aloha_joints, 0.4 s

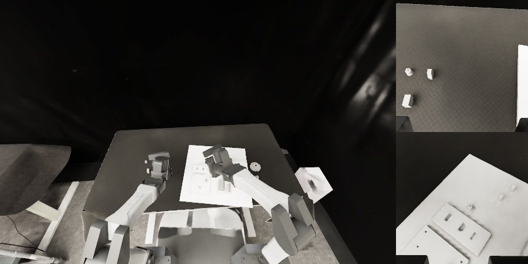R joints 27 95 66 -15 -2 -1, 380 -47 107, 62 37 -69, 50 -87 -1, 13. L joints -13 82 49 -5 -18 -12, 384 207 104, 80 12 -59, 14 -99 -2, 34. Camera -58 20 865, 70 0 -72, -2 -100 -2
[-0.226, 1.431, 0.857, -0.084, -0.307, -0.203, 0.46, 0.478, 1.650, 1.157, -0.266, -0.041, -0.020, 0.17]

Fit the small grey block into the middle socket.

[-0.009, 1.455, 0.804, 0.021, -0.127, -0.082, 0.47, 0.615, 1.673, 1.134, -0.299, -0.007, -0.004, 0.00]
